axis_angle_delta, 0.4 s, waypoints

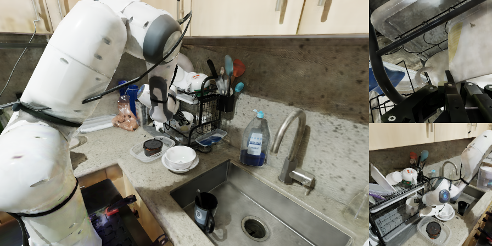R 664 253 142, 76 -12 -64, 42 84 34, 9. Camera 8 -404 562, 63 66 -41, 73 -69 2

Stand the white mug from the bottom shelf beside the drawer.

position: -0.8 0.0 3.7; rotation: -0.60 0.80 -0.03 7.9; gripper: 0.0
